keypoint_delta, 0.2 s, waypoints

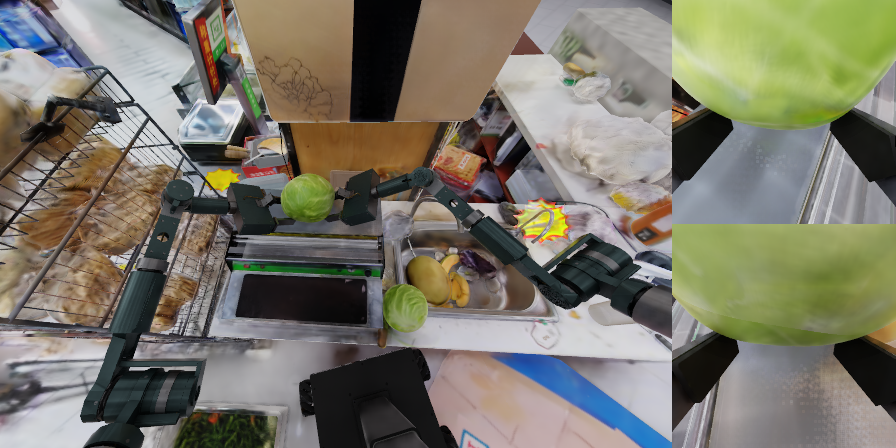R -27 574 401, -77 62 14, 18 0 98, 78. L -170 565 384, 70 62 35, 45 -1 -89, 80. Base. Camera 806, -2 86 51, 100 3 0

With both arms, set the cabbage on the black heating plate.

R496500462497501503505500511 L496499469501500493501499503 B500500500
